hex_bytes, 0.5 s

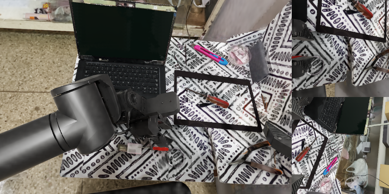R 351 380 153, -31 57 76, 93 1 37, 108. L 134 583 152, 59 80 -2, -1 -2 -100, 35. Camera 685, 10 90 43, 99 -11 0

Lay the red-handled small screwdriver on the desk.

8008008008008008000006D58E385A83C88280CA9A
